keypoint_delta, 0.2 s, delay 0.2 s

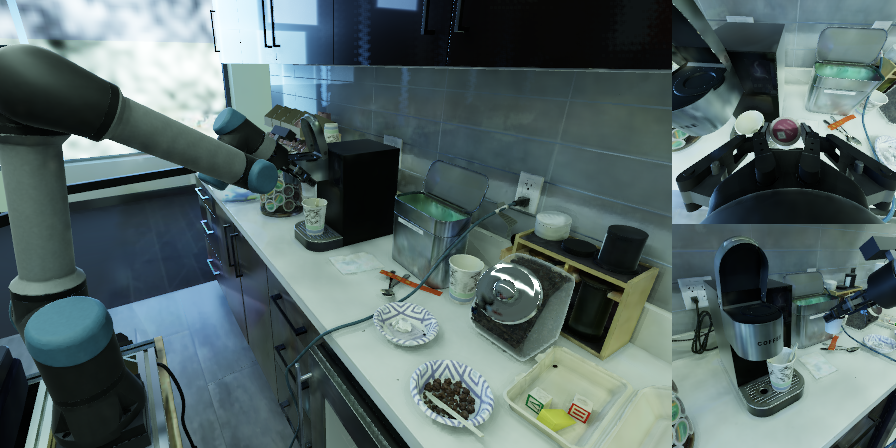R -88 321 1041, 63 65 42, 56 -1 -83, 47. Camera 599, 0 41 91, 100 0 0

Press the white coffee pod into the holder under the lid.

R424412602509498486491499514
